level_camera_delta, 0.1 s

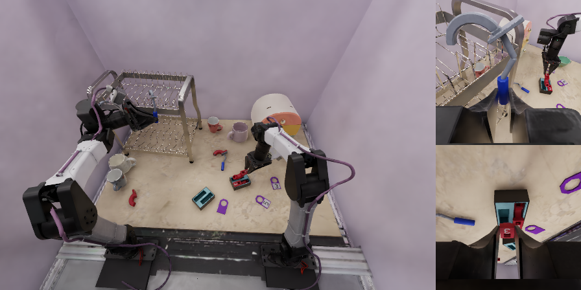R 144 713 425, -6 100 -7, 35 -4 -94, 22. L -257 449 510, 88 -1 47, 46 -10 -88, 15. Camera 801, -1 78 63, 100 1 0

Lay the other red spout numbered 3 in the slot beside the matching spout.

R499510505501500500489 L500500500500500500485
